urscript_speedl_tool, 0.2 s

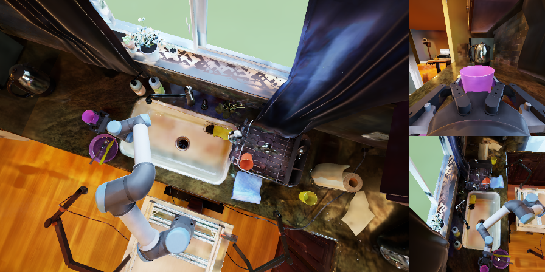R -700 1188 304, -90 7 43, 44 1 90, 69. Camera 1271, 0 99 16, 100 0 0

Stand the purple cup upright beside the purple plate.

speedl(in_tool([-0.013, -0.001, 0.000, 0.00, 0.00, 0.00]), a=5)
rq_move(171)
